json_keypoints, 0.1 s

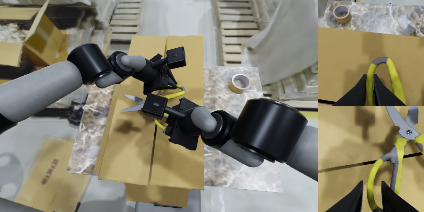R 327 0 325, 11 53 -84, 98 -21 -1, 25. L 463 -9 317, 8 -67 -74, -100 -9 -3, 10. Camera 212 -12 729, 40 9 -91, 7 -99 -7
{"right": {"points": [314.2, -63.2, 426.0, 305.5, 5.0, 325.2, 349.0, -4.4, 324.9]}, "left": {"points": [453.0, 70.8, 406.0, 448.0, -10.7, 316.8, 477.6, -8.0, 317.7]}}

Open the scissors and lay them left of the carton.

{"right": {"points": [307.0, -83.7, 446.9, 300.9, -12.8, 347.7, 344.7, -23.7, 347.5]}, "left": {"points": [453.8, 73.9, 403.2, 453.7, -6.7, 313.6, 473.6, -4.8, 314.2]}}
